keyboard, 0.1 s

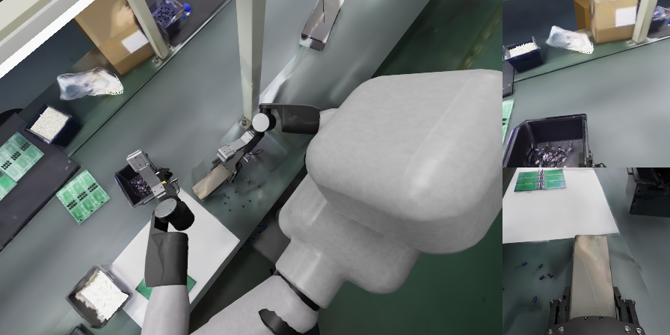R -114 853 189, -61 58 -55, -67 0 74, 62. L -327 777 185, -50 63 59, 81 10 58, 2. Camera 873, 0 97 25, 100 0 0

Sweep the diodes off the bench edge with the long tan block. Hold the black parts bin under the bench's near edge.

R> d3 f1 s2 x41 L> d8 r1 s11 e2 x2
